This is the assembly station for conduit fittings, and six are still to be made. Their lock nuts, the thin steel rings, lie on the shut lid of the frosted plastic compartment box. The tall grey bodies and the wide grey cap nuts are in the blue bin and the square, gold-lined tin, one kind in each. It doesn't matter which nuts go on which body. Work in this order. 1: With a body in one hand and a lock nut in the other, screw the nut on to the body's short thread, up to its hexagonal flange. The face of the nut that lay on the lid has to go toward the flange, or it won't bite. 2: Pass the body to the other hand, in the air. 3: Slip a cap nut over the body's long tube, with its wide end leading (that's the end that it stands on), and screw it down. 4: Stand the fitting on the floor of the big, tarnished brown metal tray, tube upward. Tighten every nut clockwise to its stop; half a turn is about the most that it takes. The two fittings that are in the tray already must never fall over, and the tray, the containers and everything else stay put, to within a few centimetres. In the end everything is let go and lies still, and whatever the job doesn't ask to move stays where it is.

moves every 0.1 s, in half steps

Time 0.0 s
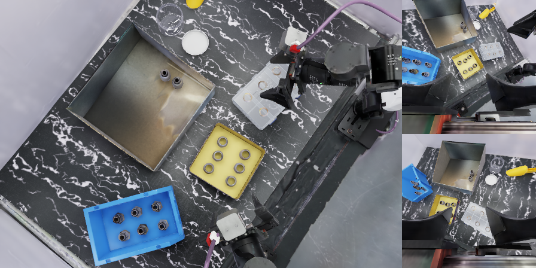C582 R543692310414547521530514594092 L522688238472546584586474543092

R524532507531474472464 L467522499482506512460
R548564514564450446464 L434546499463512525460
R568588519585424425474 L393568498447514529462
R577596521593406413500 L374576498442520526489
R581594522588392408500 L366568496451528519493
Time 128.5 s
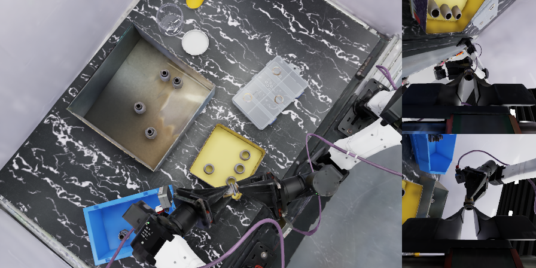C582 R526703243403498474513409461026 L520704244562555556475446580025

R489508498475494491490 L504504501
R483526498446494480490 L504504501
R485526495415494468490 L504504501
R487526495395494461490 L504502501
R490524492387492454490 L506502501
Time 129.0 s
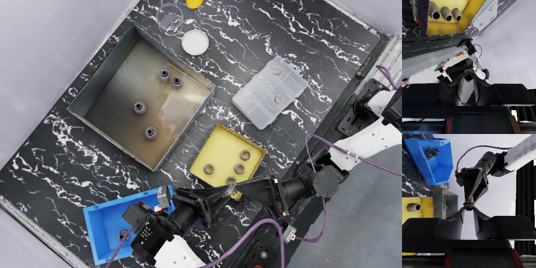C582 R525703243404496474505400499026 L519704244561555556476445580025

R494520493385492453490 L508500500
R496518491384490451490 L508498500
R498516490383490453490 L508498500
R497514488383490453490 L508500500
R497512488383488453490 L508500500
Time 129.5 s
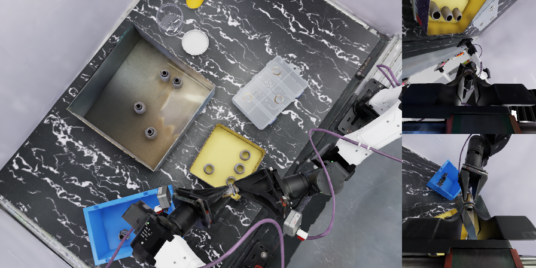C582 R525702243403498474486420559026 L519704243561555556476445580025

R497508488383488453490 L507500503
R497506488381486455490 L507500503
R497502488379486456490 L507500503
R497498488380486458490 L507500503
R499494488380486458490 L507500503
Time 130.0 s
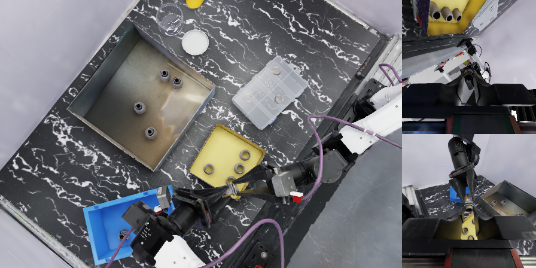C582 R525701244404500473473483595026 L519704243561555556476445580025

R500490490380486460490 L509500502
R503486493378486462490 L509500502
R503482495377486465490 L509500502
R503478497375488467490 L509498502
R504474499376490469490 L511498504
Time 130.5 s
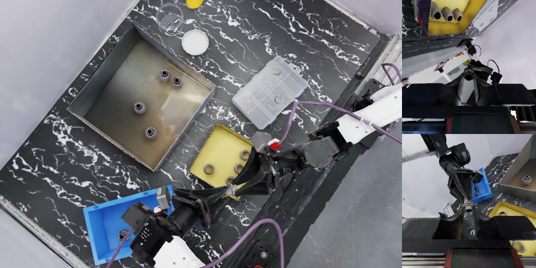C582 R524702244405503469477560577026 L519704243561556556475446580025

R504474501374492471490 L511498504
R503472503374492471490 L509500504
R499474506374494471490 L506502507
R498474509374494471490 L506502507
R496476511372496472490 L504502507
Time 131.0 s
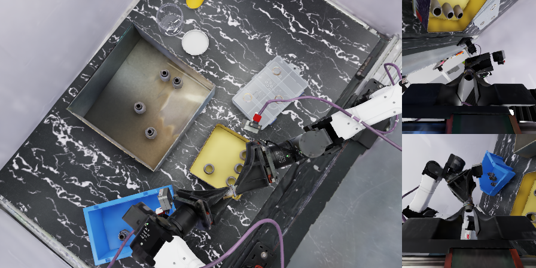C582 R524702245406502466495598520026 L520704243562555555473448581025

R500500500500500500490 L504504507
R500500500500500500490 L502504508505504505490
R501496504515502505490 L502502510510504506490
L500502510507504505490
L500504510507502505490
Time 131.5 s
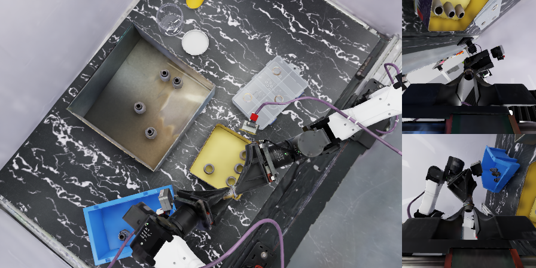C582 R524702244406501465497599512026 L520704242563555555474449582025

R500496502 L500502510507502505490
R500490502478500495490 L500502510507502503490
R500482502454500488490 L500502510507502503490
R501484504441500485490 L502502508505502503490
R500500500500500500490 L500502508507502505490
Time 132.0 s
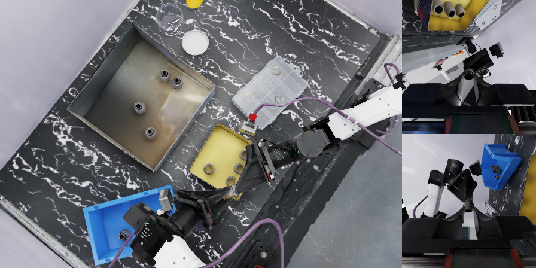C582 R524702244406502465502600501026 L520704242563555555473450582026

R500500500500500500490 L500504508508502506490
R502500502507500503490 L500502510510504506490
L500502510507502505490
L500502510507502505490
R506498507503506505514 L500502508507502505490
R509498510502514508513 L500502510507502505490
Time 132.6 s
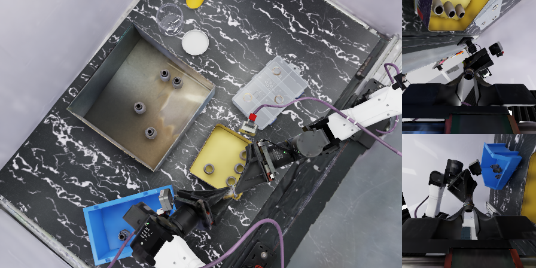C582 R524702244406502465502600500026 L520704242563556555473450582026

R514498515502514508512 L500502510507502505490
R515496521502512508500 L497506507506502507490
R511496520503508505500 L495508503504500507490
R510494516503506505500 L492508502503500505490
R509494512503506505500 L492506500
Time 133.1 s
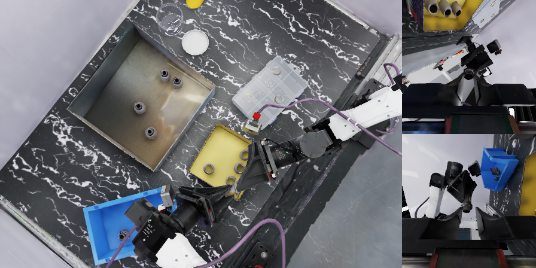C582 R525703246405501469501600500038 L521703244564554555475446581026

R510494510503504505500 L493506497
R510494510503504505500 L493506497
R510494510503504505500 L495506497
R508494508503502505500 L497506497
R505494505 L499506496
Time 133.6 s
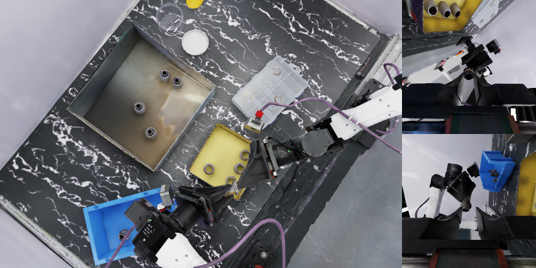C582 R526704247404502471502600501038 L521703244563554556476445580026

R502488500 L499506496
R502484498 L497504497
R500486498 L498504498
R500490498 L498502498
R500496498 L498502498
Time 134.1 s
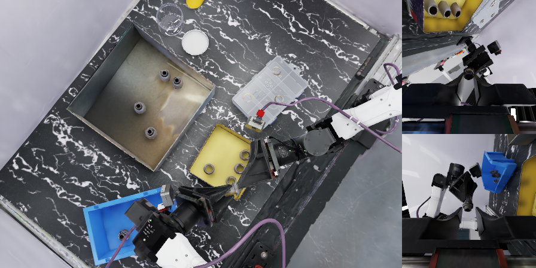C582 R526703248404500471499600501038 L521704244563554556476445580026

L498502498
L498502498
hold
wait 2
R500500498500500498462
R500500498500500498462
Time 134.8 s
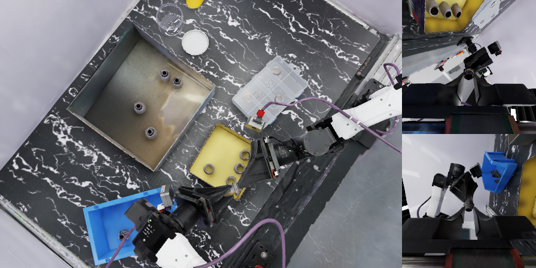C582 R526702248404499471499600501022 L521704244563554555476446581026

R500500498500500498475
R500500498500500498483
R500500498500500498483
R500500498500500498483
R502500502 L501496494498502500521
R507500503 L503494487498504498522
R528508504508498500490 L488490476501506504520
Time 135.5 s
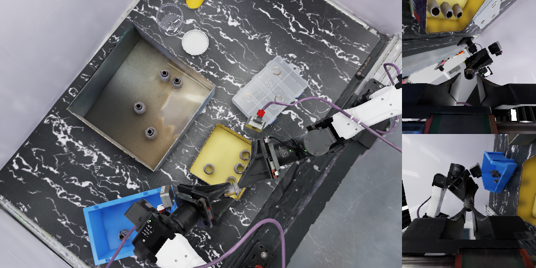C582 R526702248404499471499600501018 L521704243563555555476446581045

R548516505516494500490 L474484469504508509500
R561522517554486512490 L463506480518530541500
R563526525590478525490 L460536495529552571500
R556512540618474543490 L468562511534576595500
R551508552633470554490 L467574526539590608500
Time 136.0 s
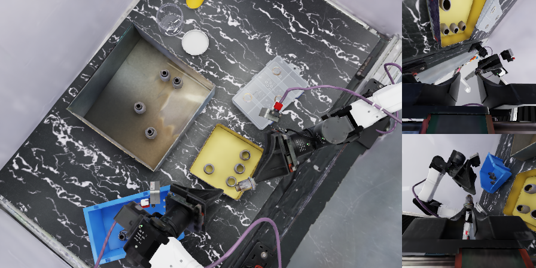C582 R536698252407497464483592534018 L515707240555567550512435575046

R548510559641472562490 L466576539540600612500
R550512558646472565490 L459576546540602614500
R552516556649472570490 L456572551538604610500
R552514556648474573490 L456566557535606609500
R550512558647476577490 L458564559529604602500
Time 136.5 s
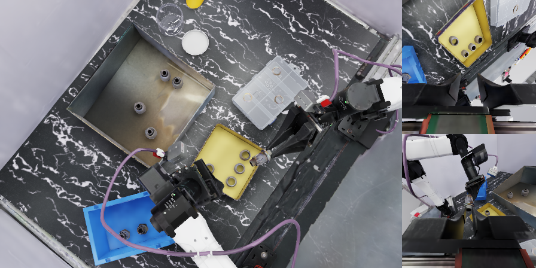C582 R544689266414490450449525583018 L512720247535586536583453531046

R550514556645480580490 L462562558525604599500
R550512556642482582490 L466562559519598592500
R549510554640484583490 L469558561516594587500
R551508552638490583490 L477556561515582575500
R550508548634492582490 L485554559513572565500
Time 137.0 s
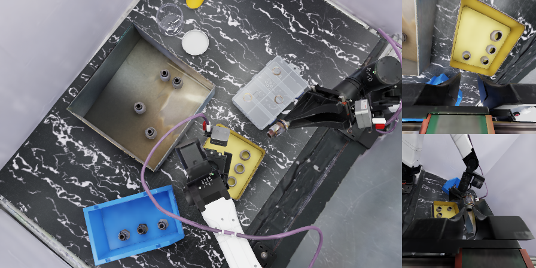C582 R554680280421489440462433563018 L511732255512595529597496474046

R550506546631496581490 L492560547511546540500
R548508547628502577490 L501564539509524521500
R545512543623508570490 L501558524504510507500
R544510541618510567490 L506554515498504502500
R536506543596518552490 L505536511
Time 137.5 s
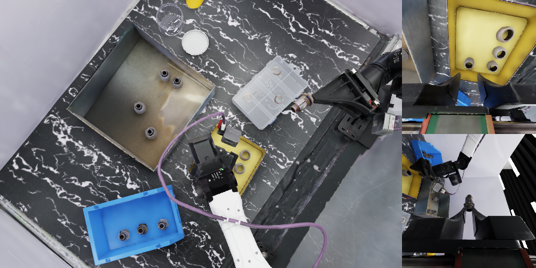C582 R565673292419493442512401496018 L511741257506596529592506461046

R530502549577524540490 L505522511
R515512529548514520490 L505516511
R504518516526506506490 L507514511
R493526504509498496490 L506514507
R490524502500496492490 L505510505
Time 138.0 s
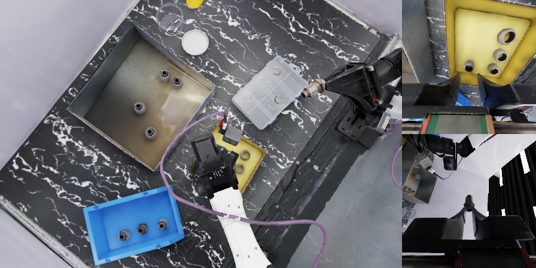C582 R569671296414494449526410467018 L511744259506595529592507460046

R491524504498498490490 L500504502
R489524505496498491490
R489522505496498491490
R491518506496500493490
R493516506497500495490
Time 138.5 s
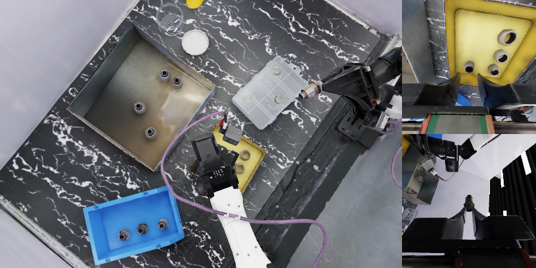C582 R568672296415496448524409467018 L511744259506595529591507460046

R497510503
R498506502
R498504502
hold
hold
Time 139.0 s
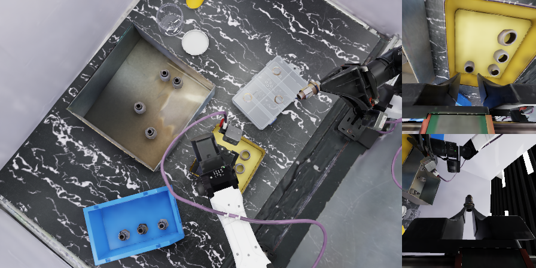C582 R568674297415497448523408468018 L511744259506595529591507460046

hold
R500496500
R500496500
R500496500 L499508504502502502500
R500496500 L498516509506502501500
L498526511
L499532513
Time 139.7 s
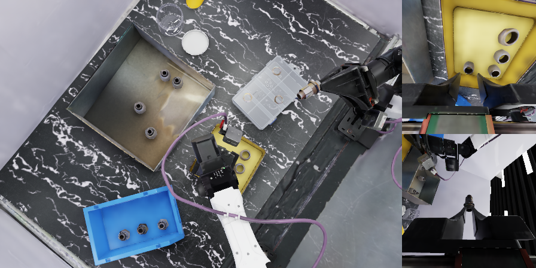C582 R568674297415496448524408467018 L512746259506595530591507460046

L497532515
L499530515504502501500
L501526512502502502500
L502522508502502500500
L502514508
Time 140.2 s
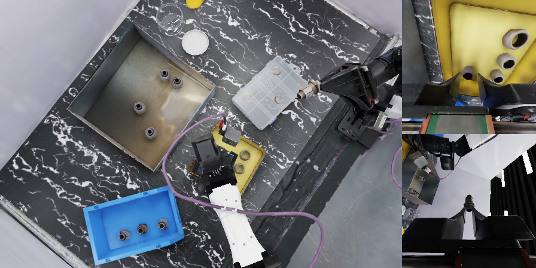C582 R568674297415496448524408468018 L512751259506596529591507460046

L501508506
L502502508
L502502508
L501502506
L501502506
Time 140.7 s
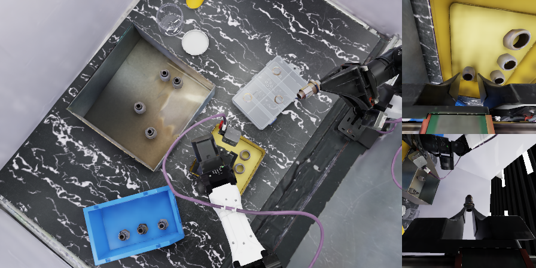C582 R568674297415496448524408468018 L511752259506595529591507460046

L501502506
L503502503
hold
hold
hold
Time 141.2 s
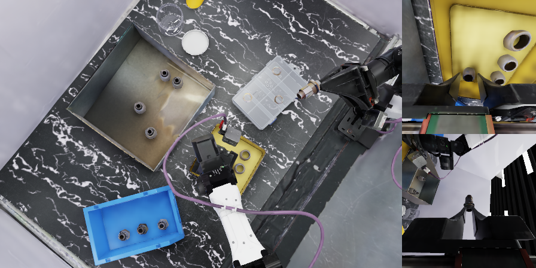C582 R568674297415496448524408468018 L511752260505595530591508460046

hold
hold
L502500500500500500460
L502500500500500500460
L502500500500500500465
L500500500500500500468
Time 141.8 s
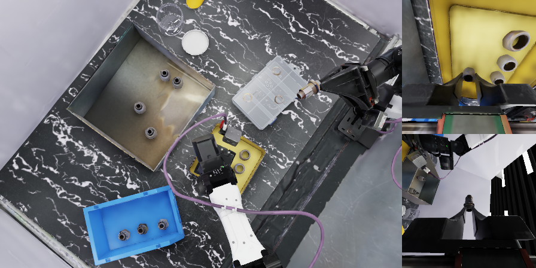C582 R568674297415496448524408468018 L512752260506595530591508459032

L500498500500500500468
L500500500500500500468
L504486489495500497490
L508474480489500496490
L514446480490492490490
L521418485493486485490
L539384518506448462490
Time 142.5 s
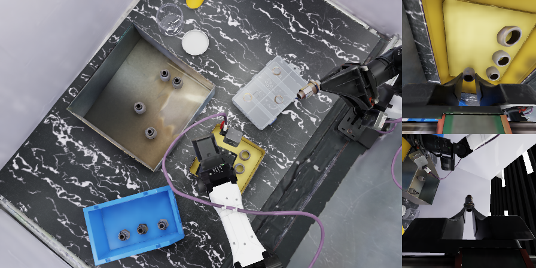C582 R568674297415496448524408468018 L514749258509596525592501461032

L559358542517410439490
L573338557515380412490
L581332559509368395490
L577326558495366380490
L575322557484368368490
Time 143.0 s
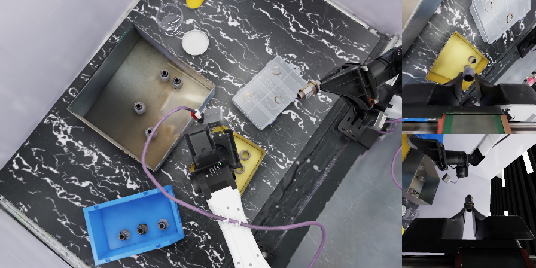C582 R568674297415496448524408468018 L525725269530584545588457520032

L574316555470378361490
L570314556461388355490
L565316553445402350490
L559324550436414346490
L552336548425430351490
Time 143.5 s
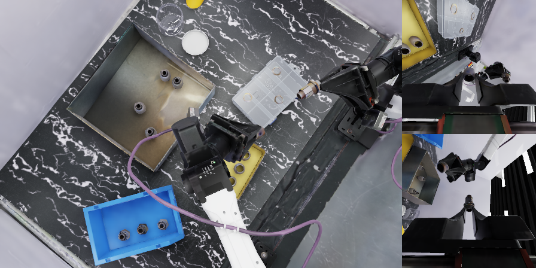C582 R568674297415496448524408468018 L538697280558560555509428569032

L547342545420444356490
R497498505500504500490 L542354542426462375490
R492496510498510500490 L540368538435476394490
R481496504498510502490 L536410525460490433490
R469494499500510502490 L528448514482498467490
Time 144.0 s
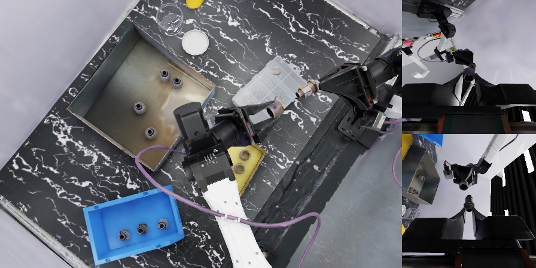C582 R567674297414496449523408468018 L544679288576539552460465585032

R468496487500504500490 L513470505495500487490
R472494484502500502490 L503476503501500494490
R484484493503504505490 L498476502
R494478499504506509490 L498476502
R501472504507506511490 L498476502
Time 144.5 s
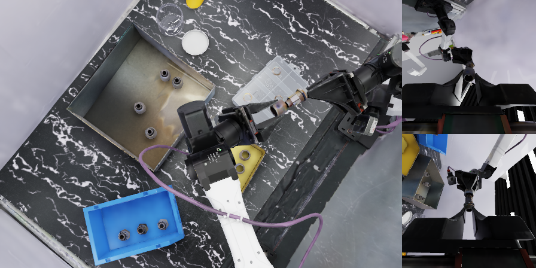C582 R562677294416500447518406472018 L546678288577538551459469586032

R503470503507506513490 L498476502
R504470501507504513490 L498478500
R504472501507504511490 L500484498
R504472499505502511490 L500492498
R506476499504502509490
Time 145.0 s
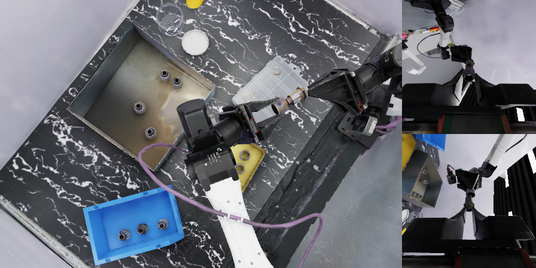C582 R562675294415498448521407469018 L546675288578536551458469585032

R503484497502500508490
R504490499
R502496500
hold
hold
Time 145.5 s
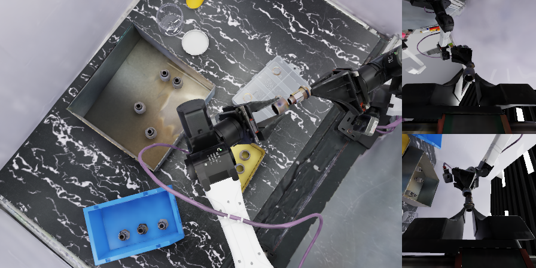C582 R563673294415496448524408468018 L546675288578536551458469586032

hold
R500504498
R500504498
R500504498
R500504500
R500504500
R500504500
R500504498
R500504498
R500504498
R500504500
hold
R496508501510506500490
R494512501519510502490
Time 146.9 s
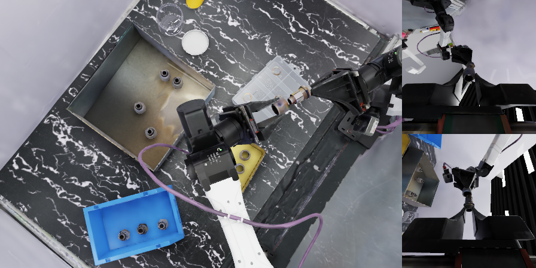C582 R563673294415496448524408468018 L546675288578536551458470586032

R495510503519510502490
R495506507515510503490
R492502508509510502490
R491498504507508503490
R488498501504506501490
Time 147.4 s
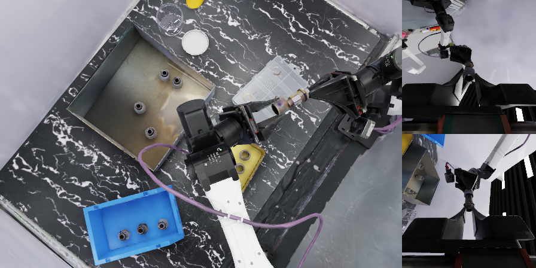C582 R562675293414498449524410463018 L546675288578536551458470586032

R486498503504506501490
R487498507504506501490
R490496509504506501490
R492494508505506503490
R494492508505506503490
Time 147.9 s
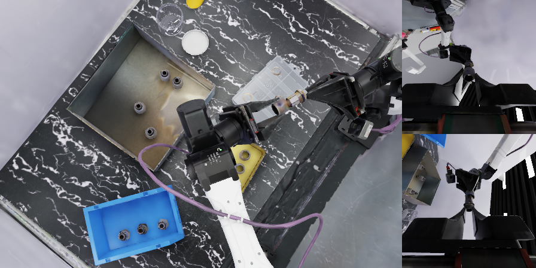C582 R561675293413499450522410462018 L546675288578536551458470586032

R493492506505506503490
R495492505503504503490
R498492502
R500492502
R500492502
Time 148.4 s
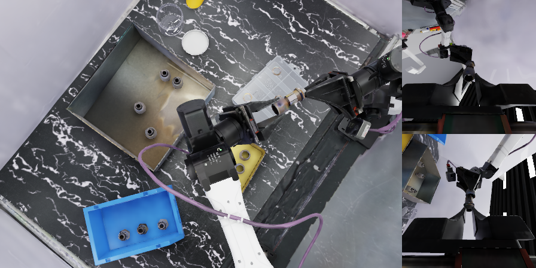C582 R560675293412500452522411461018 L546675288578536551458470586032

R502494500
R502496500
hold
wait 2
R498496500499504504490
R494492501496508509490
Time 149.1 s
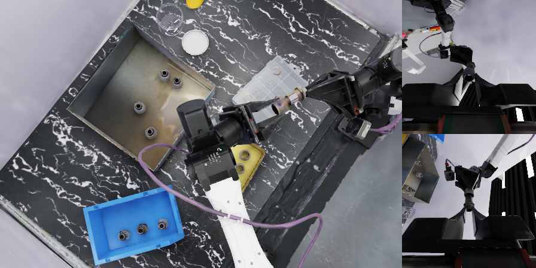C582 R560674293412498452524411460018 L546675288578536551458470586032

R489494498498508509490
R485504495497506505490
R479508497498504502490 L498504500
R474508496 L498506500
R472510494 L498506500
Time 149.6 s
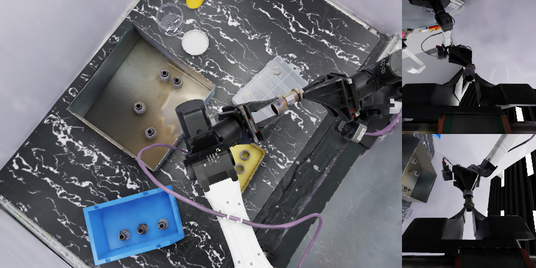C582 R558673292411496454524411460018 L545674288578535552458469585032

R475508487 L500506500
R475508489496500501490 L506506501
R478508495491504498490 L506506501
R479512497470504484490 L502506500
R477518491448502469490 L506504499
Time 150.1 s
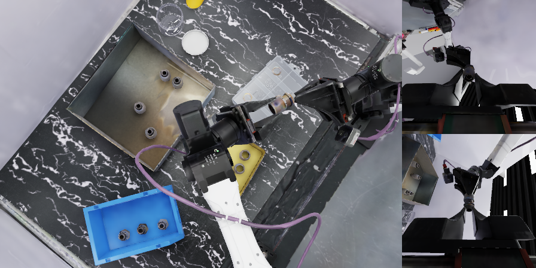C582 R554674290411496455521409466018 L544675289577536553457469585032

R483518488419498451490 L510504500
R491516486400494439490 L514502497
R496512482390492431490 L518502498
R500508482385490430490 L518500498
R504506481385488430490 L516500496
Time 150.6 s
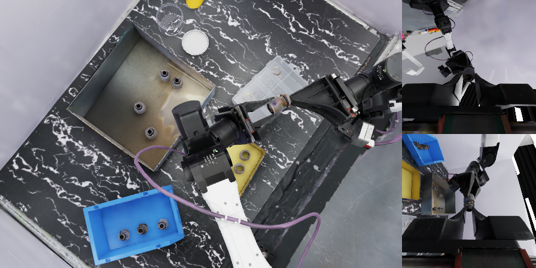C582 R552672289410498456493402520018 L544675289576537553456469585032

R503502479384488432490 L516500496
R505498478384484432490 L514500499
R505494476384482434490 L514500499
R505492476382480435490 L514500499
R505488478383482437490 L514500499
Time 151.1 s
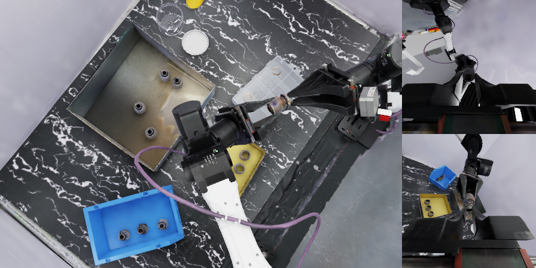C582 R552671290410500456464442573018 L544675288577537553456470585032

R506486480383482437490 L514500499
R504484481385482438490 L514500499
R502482483386484440490 L514500499
R503482487386486442490 L512500499
R502480491387488444490 L510500500
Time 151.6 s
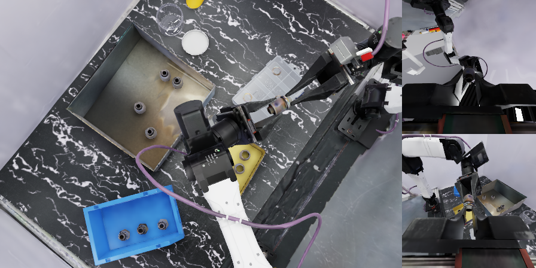C582 R551670291412501453453513587018 L545675288577537552457470585032

R501480494387488444490 L508500500
R499480496389488443490
R500480498389490445490
R498482500389492447490
R497484503391494447490
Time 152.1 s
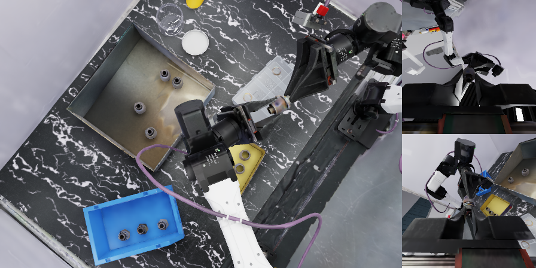C582 R550670293414502449469578555018 L545675289577536552457469585032

R495492505389496447490 L504502499
R493494506389498445490 L504502499
R494498508389500445490 L504504499
R494498508389500443490 L504504499
R495510505399502445490 L504504499
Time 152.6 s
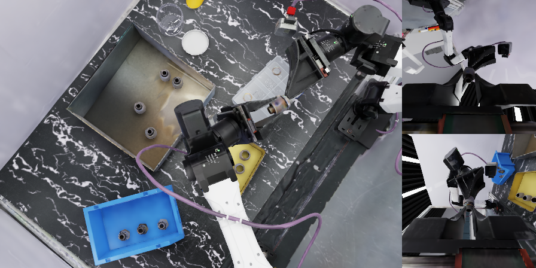C582 R549672294415499448500600498018 L545675289578536552457470585032

R500500500500500500490 L504506499
R500500500500500500490 L503506497
R498498500509500504490 L503504497
L504504499
L504504499
R498496500476500487490 L504504499
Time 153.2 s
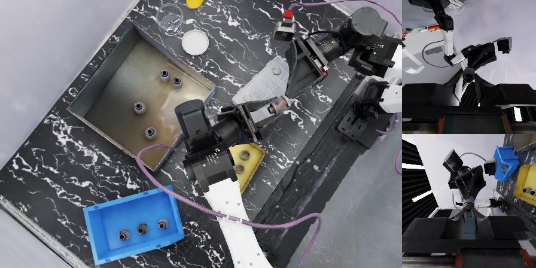C582 R549672294415499448503600493018 L545675289578536552457471585032

R498494500455500475490 L503504497
R500502500448500471490 L502504500
R498512500450500470490 L502506500
R500500500500500500490 L500508500503500505490
R500500500500500500490 L500508500503500505490
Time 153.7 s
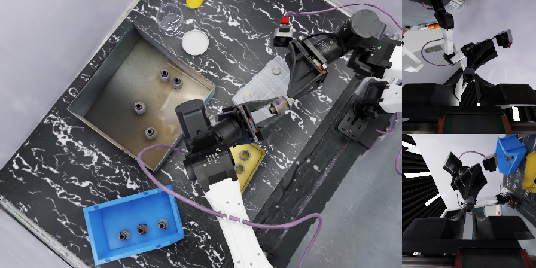C582 R549672294416498447511597479018 L546674288579535551456472586032

L500508500504500507490
L500506500503500505490
L500506500
R510498500500498498520 L499508494
R520498499500494498520 L496508491501502506490
R533504511502496500518 L484516485502502510490
